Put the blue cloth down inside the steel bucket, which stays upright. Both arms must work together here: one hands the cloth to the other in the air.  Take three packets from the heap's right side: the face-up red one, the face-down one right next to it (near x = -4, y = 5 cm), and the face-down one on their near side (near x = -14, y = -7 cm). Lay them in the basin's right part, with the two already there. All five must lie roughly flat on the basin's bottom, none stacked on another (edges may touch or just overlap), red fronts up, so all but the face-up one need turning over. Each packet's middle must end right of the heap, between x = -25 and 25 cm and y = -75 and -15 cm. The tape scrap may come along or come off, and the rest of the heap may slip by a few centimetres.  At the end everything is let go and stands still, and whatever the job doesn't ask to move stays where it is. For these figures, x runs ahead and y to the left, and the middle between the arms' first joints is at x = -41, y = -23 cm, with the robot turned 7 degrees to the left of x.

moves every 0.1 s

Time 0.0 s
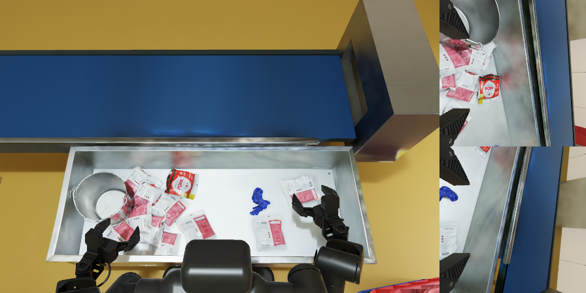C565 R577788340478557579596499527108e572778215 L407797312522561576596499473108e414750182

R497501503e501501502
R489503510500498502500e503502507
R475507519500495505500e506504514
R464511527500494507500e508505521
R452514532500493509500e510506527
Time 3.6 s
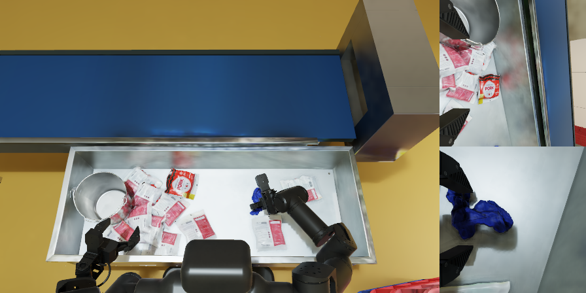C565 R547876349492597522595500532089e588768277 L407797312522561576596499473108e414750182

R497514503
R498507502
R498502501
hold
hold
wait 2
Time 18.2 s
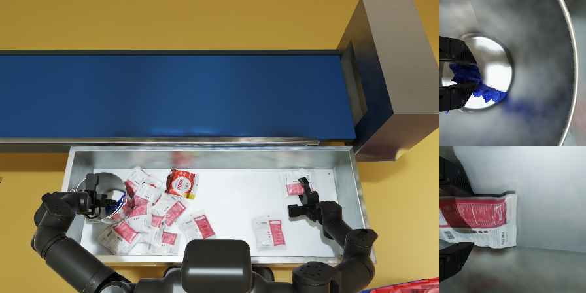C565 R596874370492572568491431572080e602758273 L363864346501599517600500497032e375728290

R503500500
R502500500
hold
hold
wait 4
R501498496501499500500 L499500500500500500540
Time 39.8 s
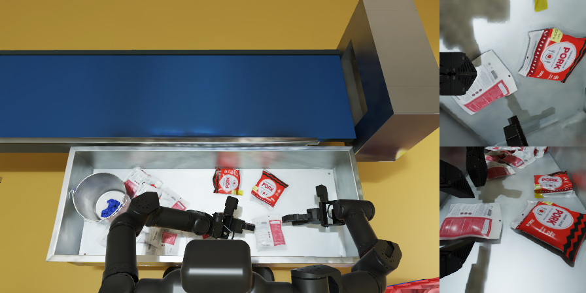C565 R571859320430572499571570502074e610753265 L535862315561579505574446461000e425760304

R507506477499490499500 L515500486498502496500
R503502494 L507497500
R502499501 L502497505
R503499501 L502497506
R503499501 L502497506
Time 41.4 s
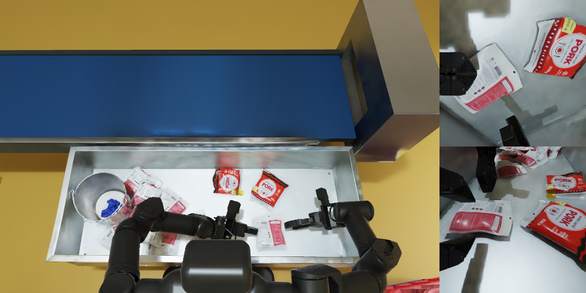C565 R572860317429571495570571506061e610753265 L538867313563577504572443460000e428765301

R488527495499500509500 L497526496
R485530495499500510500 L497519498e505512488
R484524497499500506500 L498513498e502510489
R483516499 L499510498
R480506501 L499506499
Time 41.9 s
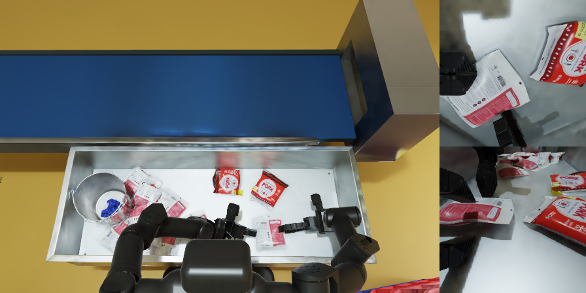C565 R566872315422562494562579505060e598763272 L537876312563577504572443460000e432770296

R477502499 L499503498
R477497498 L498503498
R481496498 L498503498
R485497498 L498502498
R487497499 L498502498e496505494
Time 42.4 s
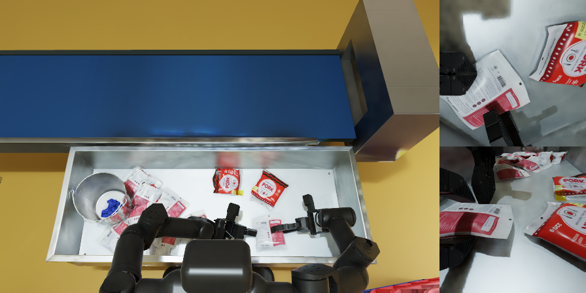C565 R558872314422562494562578505060e599763269 L538876312563577504572443460000e432770296

R491497499 L498502498e496505494
R495498500 L499501498
R497499500 L499501498
R497499500
R498499500
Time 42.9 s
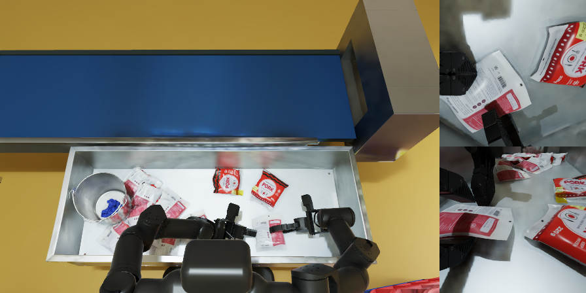C565 R556871314422562494562578505060e599763268 L537876312563577504572443460000e431771295

R497499500
R498499500
R498499500
hold
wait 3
R500500501500500500460 L500498500
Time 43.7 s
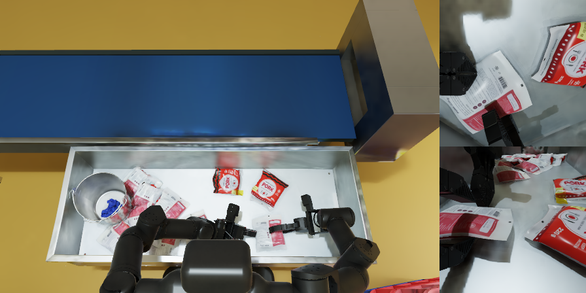C565 R555871314422562494561579505056e600763268 L537877311563578504572443460000e430771295

R500500501500500500460 L500496500
R500498500500500500460 L497485501
R499497500500500500466 L495475502
R502495499500500499471 L487463504
R504493499499500499472 L480456503
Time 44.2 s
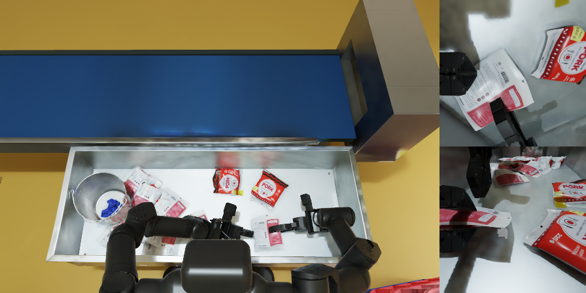C565 R554869314421561494561579505027e601762267 L531867310562579503573444460000e421767297

R505486499500500499473 L473455503e453481504
R504481500500500499474 L471456502e454480500
R503479500500500500475 L475468503
R502481501500500500475 L483478503
R503489500 L493489502
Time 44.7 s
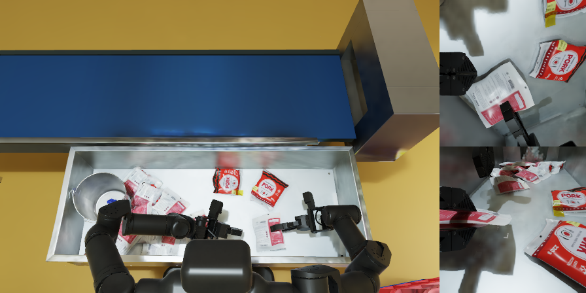C565 R555861313421561493561579504025e606758264 L519853309563578503572443461000e403760297

R503496501 L499495504
R502500500 L502497503
L501498504
L501498504
L501498503
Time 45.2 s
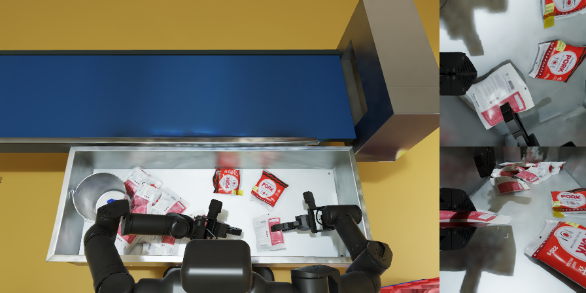C565 R555860314421561493561579505023e607757264 L518852309563578503572444460000e402759297

L501499502
L501499502
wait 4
R503492497501500494490 L490501500499498503500
R506483494501500489490 L479503500499497505500
R511472490501499484490 L466504501499496507500
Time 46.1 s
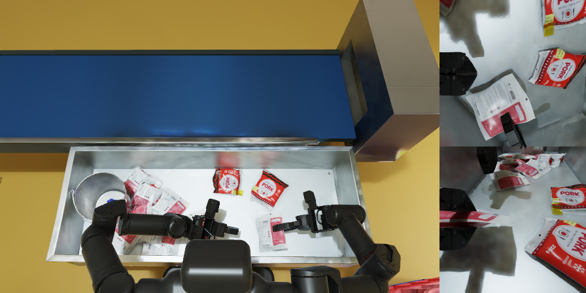C565 R557856313430571495571571505023e612752260 L513852311559581505576447463000e399758296

R516468487501500480490 L459506499498495509500
R522466486502500480490 L457506498498495509500
R527469485501500479490 L458506497498495509500
R532478486500500478490 L456506497497495510500
R534485488501500479490 L457506497497496510500
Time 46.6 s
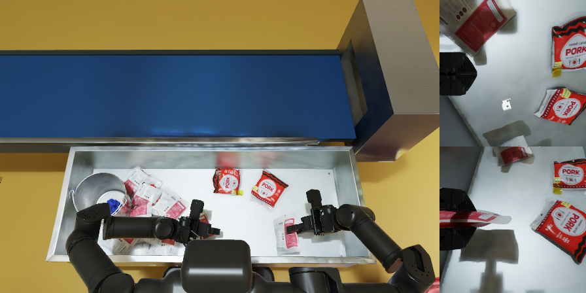C565 R571842308462592498592538505023e623732253 L491855311544589507587459473000e389752292

R538493490501501479490 L457506498498496509500
R540497490500502478490 L457506498497496509500
R540500493499502478490 L456506497497496510500
R540501495499502479490 L457505499498496510500
R538503499500502480490 L457506497497496509500
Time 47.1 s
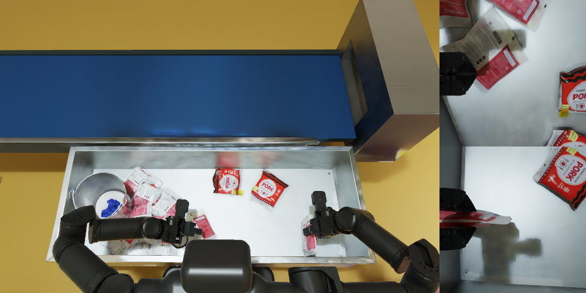C565 R591840306497600500600503501023e625722253 L472857311530595506594472481000e381747288

R537504502500502479490 L457506497496496509500
R534509504499502479490 L463505498497497508500
R532513507499503480490 L470504499498498507500
R527522510500502480490 L482503498499499504500
R525529511500502480490 L493502498
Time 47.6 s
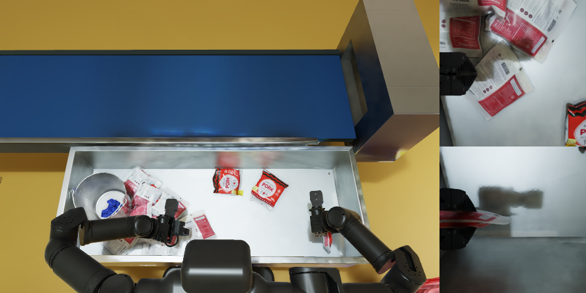C565 R613846309541591499591459497023e619742253 L456859310518598503598482486000e377744285

R517534510499502480490 L498502498
R514535511498501479490 L498501498
R506531510498500483490 L498501498
R502525508499500487490 L499501497
R501512505500500493490 L499501498
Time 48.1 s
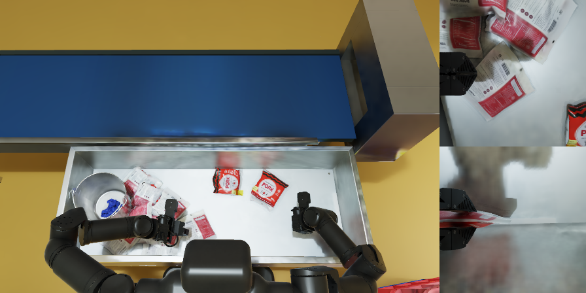C565 R619859314567575498575433497023e604762260 L456860310518598503598483486000e377744285

R497507499
R498504497
R498503497
R498503497
R498503497
R498503498
R498503498
R499503498
R499502498
R499502498
R499502498
R499502498
R499502498
R499502498
R499502498
R499502498
R499504498499500500540
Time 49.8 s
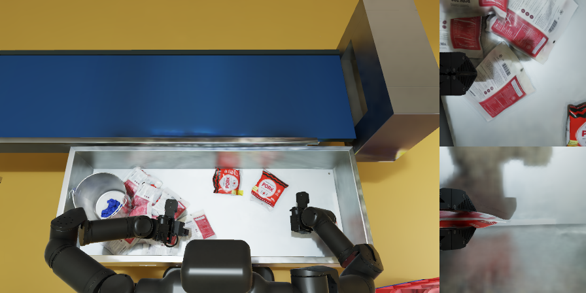C565 R619860315567574498574433497022e603763261 L455860310518598503598483486000e377744285

R499505498499500500540
R494512499500500500540
R491518502501500499529
R484523502500499499516
R482524502500499499508
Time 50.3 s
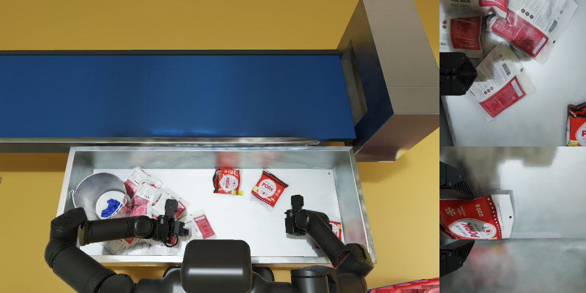C565 R614870314567574498574433497073e598767262 L455860310518598503598483486000e377744285

R477515503
R473506503
R474491505501500506500 L502507498
R477479503501500513500 L504515496
R487461505502500519500 L506521495
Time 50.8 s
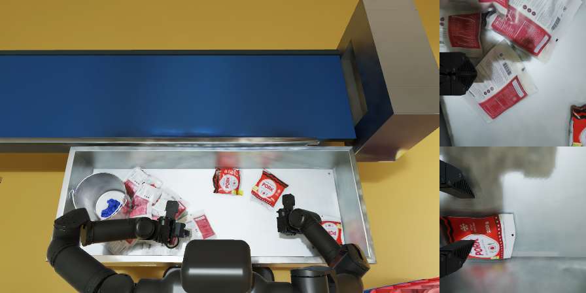C565 R601870314559581497581441497074e596769262 L456863309518598503598483486000e378745285

R489453504502500525500 L505524495
R473462508503498525500 L503520497
R454476509503497524500 L501515499
R437492507501496523500 L501510501
R438498509501496519500 L501508501
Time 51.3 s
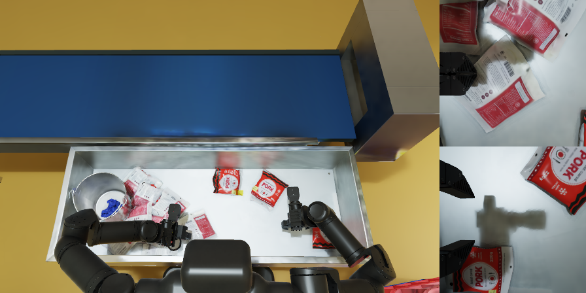C565 R578856316514599499599486500074e608759258 L457871308518598503598483486000e382750287

R431502509501496520500 L503505504500507500500
R430502509501496520500 L505503507500515500500
R432502508500496519500 L506501510500519500500
R433502508500496519500 L505501510500519501500
R433502509500496520500 L501496507501511501500
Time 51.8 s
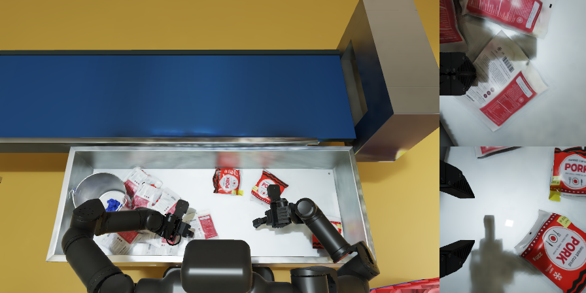C565 R541857318476597498597524507074e599766262 L460872310518598498591482462000e387749293

R433503508499496520500 L499490504
R433503508499496519500 L498491491499500501500
R433502508499496519500 L501493483
R433502508498496519500 L502503486
R433503508497496519500 L501511493
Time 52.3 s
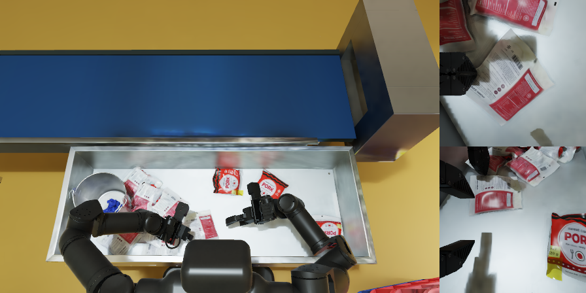C565 R505859321442581491580559511074e586772269 L459871306517598497590483460000e386748292

R444502507498496515500 L501512498
R456502506499497511500 L501510500
R478502505500499506500 L501507501
R494502502 L501503501
R502501502
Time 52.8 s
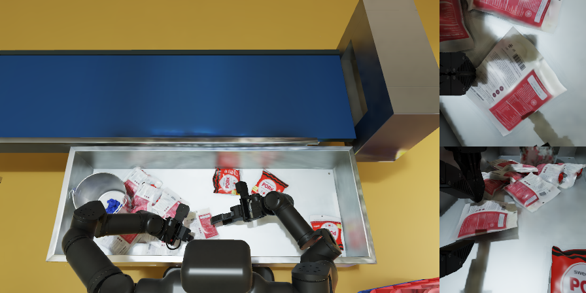C565 R490859322431571488570570512074e577774275 L460874305517598497590483460000e387750293

R502500502
R502500502
R501500502
hold
hold
hold
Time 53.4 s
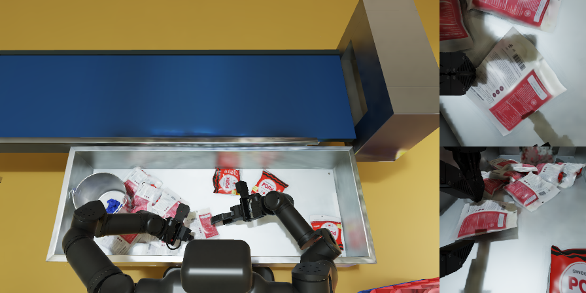C565 R490859322431572488571570513074e577774276 L460874306518598497590483461000e387750293

R501505512499499502486
R502510524499498504486
R498522518499499507489
R493532505498500511495
R491531493498500506500
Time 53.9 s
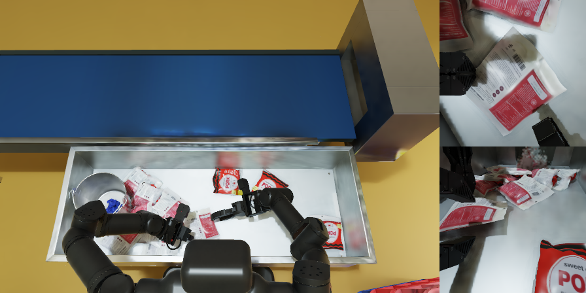C565 R488867328423562486561579512060e568771285 L460874306518598497590483460000e387750293

R489522493
R481507494
R479502492
R478498493
R478496493
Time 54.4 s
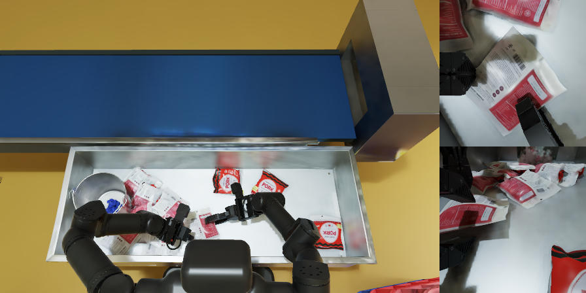C565 R480872325423563486561578512060e562773285 L460874306518598497590483460000e387750293

R480494494
R481493494
R484493495
R485493495
R488493495e499499502
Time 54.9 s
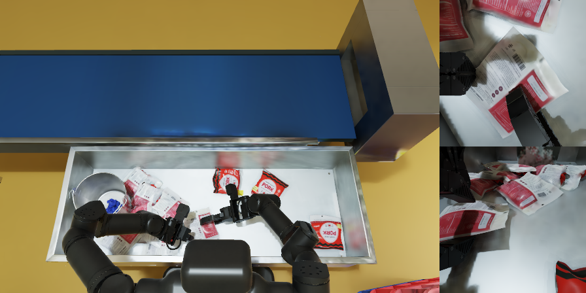C565 R476871324424564486563577512060e561774283 L460874306517598497590483460000e387750293

R489494495499499503500e499498504
R492496495499498502500
R493496496
R493496496
R493496496
R493496497
R494496497
R494497497
R494497497
R494497497
R494497497
R494497497
R494497497
R494497497
R494497497
R494497497
R494497497
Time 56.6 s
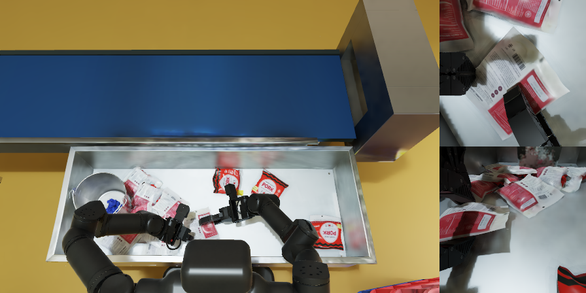C565 R475871323424563486562578512061e561774284 L459874306517598497590483460000e387749293

R495497497499500502460 L501497500
R495497497499500502460 L501495500
R495496498500500501460 L498486499
R496495498500500501464 L495477498
R501496499500500499473 L487465496
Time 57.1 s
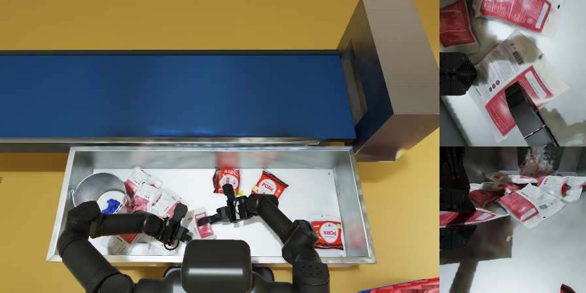C565 R470867322421559485558580512022e561774284 L458870305517599497590483461000e384747291

R508498501500500497479 L480458494
R511493502500500497481 L473457492
R509486502500500498481 L471459490
R506483503501501499482 L475471492
R503481504 L483481493
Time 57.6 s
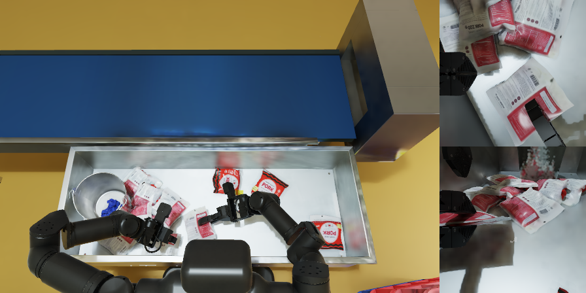C565 R472861321423562484561579512018e566774282 L444851301517599497591484461000e370734279

R504490503e511497501 L493490495
R504498503e506496504 L499496498
R506503503 L502498499
R504501503 L501499498
R503500504 L501499498
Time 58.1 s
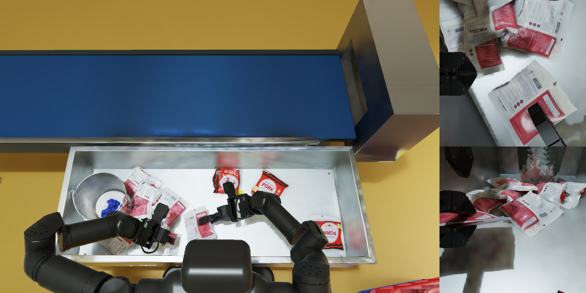C565 R472858321423561485560579512018e568774282 L442849300517598497590483461000e368732277

R503501504 L501499498
R502501503 L501499499
R502501502
hold
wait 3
R507492493501500495490 L495501507500501501500
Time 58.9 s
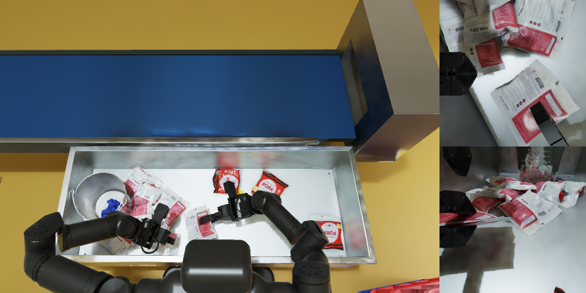C565 R473859322423562485561579512018e568774282 L442849300517598497590483460000e368732277

R513484486502500490490 L491502514501502502500
R522474479502499487490 L486504526504502504500
R531470477503498484490 L483505531505503504500
R543470481504497482490 L481505533505503504500
R549471485504497482490 L481505533505503505500
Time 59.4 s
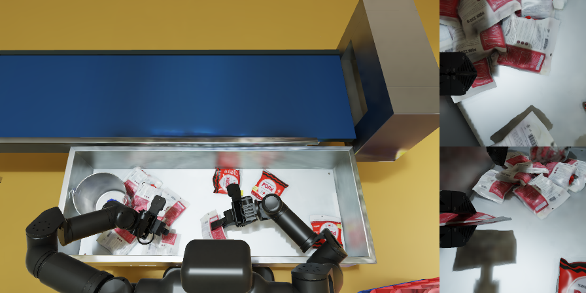C565 R488847314443582488580558516017e581774272 L434851310512599501589490456000e369731280

R558476492504496482490 L481505532505503504500
R563481497505495482490 L482505532505503504500
R571489505506495481490 L480505532505503504500
R574495508506495481490 L482504532505503504500
R578499514506494480490 L480504532505503504500
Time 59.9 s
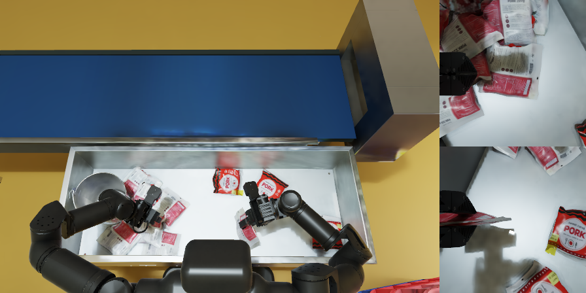C565 R522840314475597493593526527017e597764271 L424854325504600508587500450000e371731284

R580499517505494480490 L482505531505503504500
R581500524506494481490 L481505531505502504500
R583503528507494481490 L481505530505503504500
R582504533507495481490 L483505526505502504500
R580504535507496481490 L487504521504501503500
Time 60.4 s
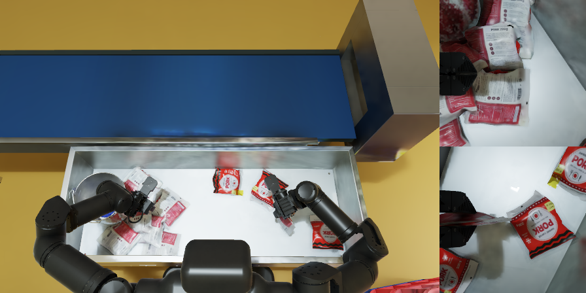C565 R563841327509600504592490539017e605754274 L415856340498599517584511446000e374731287

R575509538508496481490 L494502511
R571515540508496481490e501490511 L498501503
R563522541508496481490e495494516
R559525542508496481490
R548528541508498482490
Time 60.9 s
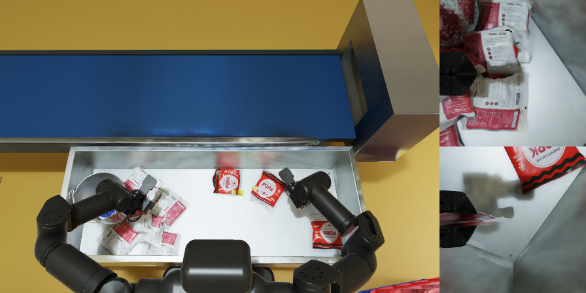C565 R601851352543587523578451540017e602752281 L413856342497598518583512446000e374731288

R539530541508499482490
R527527533506499485490
R518522526505499487490
R509511514503500493490
R501504502
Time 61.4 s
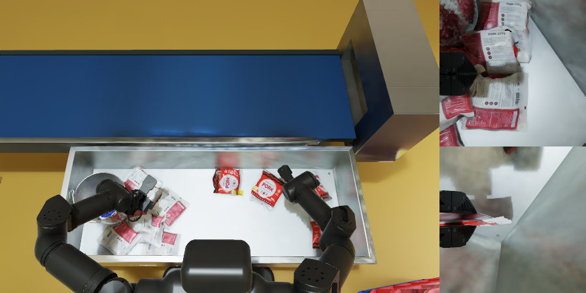C565 R611861366559574532566433534017e588758289 L413857342497598518583512446000e374731288

R500502498
R500502498
R500502498
R500502498
R500501498
R500501498
R500501499
hold
R499503499500500500540 L503507505
R500504499500500500540 L507515509
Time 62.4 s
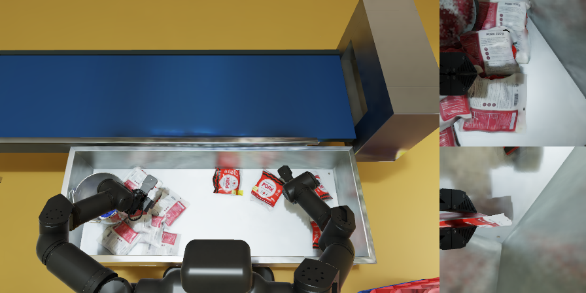C565 R611862365559575531566434535031e587759289 L414858344497598519583513446000e376733290

R495511498500500499540 L511523513
R491516499501500499534 L512527516
R485522495500499500521 L509524512
R485523493500500500512 L504520507
R481515492 L501516503
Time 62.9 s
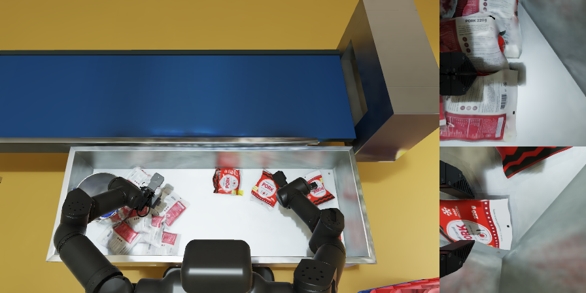C565 R606871363559575531566434535073e581763289 L418869349497598519583513446000e384739296

R476506490 L501514501
R476492491499499504500 L501513497
R477483492496499509500 L503512493
R487464498493500516500 L510509487496498497500
R491452502491501522500 L516507482495495495500
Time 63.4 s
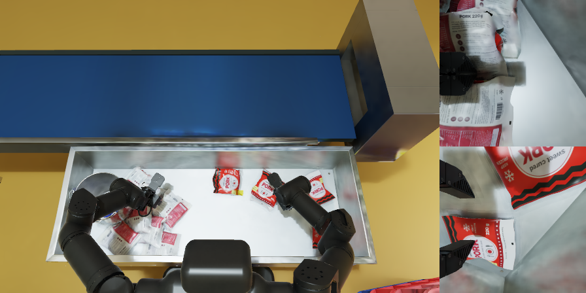C565 R593866354544588521577452542074e589760287 L419874350498598518585512448000e387743297

R477455503492504524500 L521504479495491493500
R458468497492507524500 L524502480496488492500
R441486490492508522500 L525502479496488491500
R441494490494509519500 L526503478496488491500
R435501486494509519500 L527503476496489492500
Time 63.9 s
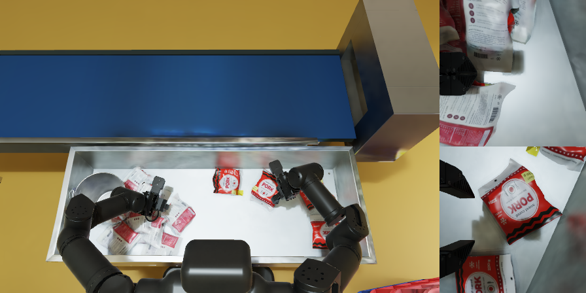C565 R568856348506600502594493535074e594755288 L430874343507599515595498468000e385745293

R437503484495510519500 L529504473496491492500
R436503484495510519500e497507495 L528502478498492493500
R437503483495510519500e498507494 L525500483499492493500
R440503483497509519500 L527500482499494494500
R437504482497509520500 L525501483499495495500
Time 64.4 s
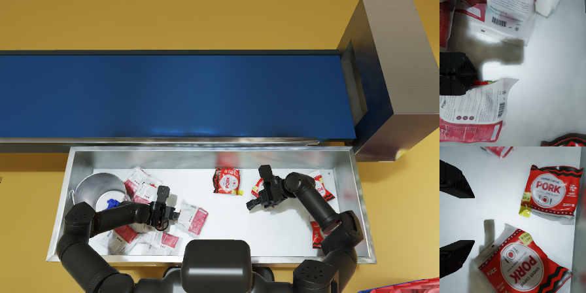C565 R537857339474596495595527518074e591760285 L441876334516598514597487480000e384749289

R435504481497509520500 L527500483500496495500
R435503483498510520500 L527500483500496495500
R435502482499510520500 L524500485499496495500
R435503481500509520500 L519500488499497496500
R446503483500507517500 L509490495500497499500
